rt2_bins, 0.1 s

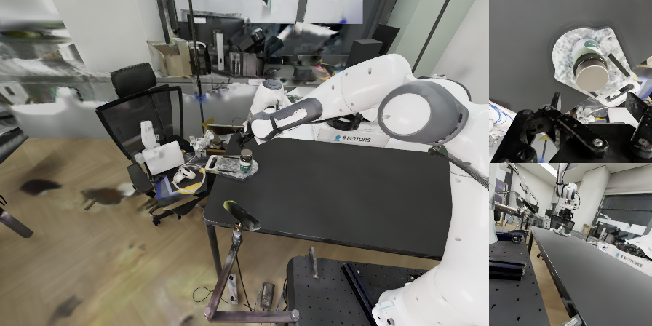R 589 509 184, 25 23 -94, -66 75 1, 83. Camera -187 459 757, 74 7 -66, 10 -99 1

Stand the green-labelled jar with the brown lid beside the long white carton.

0 126 128 120 128 128 128 2
